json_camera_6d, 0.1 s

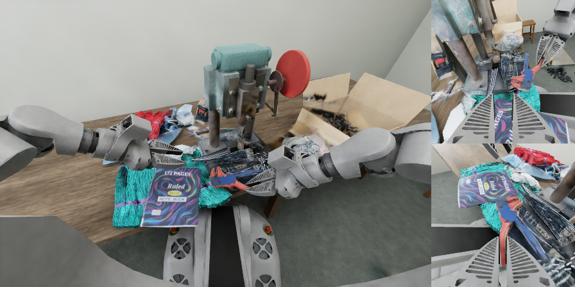R 113 146 574, -59 39 71, 29 -71 64, 12. L -116 47 565, 67 21 71, 38 73 -57, 37. Base. Camera 532, 0 -75 -67
{"right": {"position": [0.113, 0.146, 0.574], "rotation": [-0.749, -0.585, -0.310, 0.294, -0.713, 0.636], "gripper": 0.012}, "left": {"position": [-0.116, 0.047, 0.565], "rotation": [0.638, -0.655, -0.405, 0.382, 0.726, -0.573], "gripper": 0.037}, "base": [0.000, 0.000, 0.000]}

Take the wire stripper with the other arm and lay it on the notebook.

{"right": {"position": [0.071, 0.144, 0.583], "rotation": [-0.751, -0.567, -0.338, 0.243, -0.714, 0.656], "gripper": 0.000}, "left": {"position": [-0.116, 0.047, 0.565], "rotation": [0.638, -0.655, -0.405, 0.382, 0.726, -0.573], "gripper": 0.039}, "base": [0.000, 0.000, -0.001]}
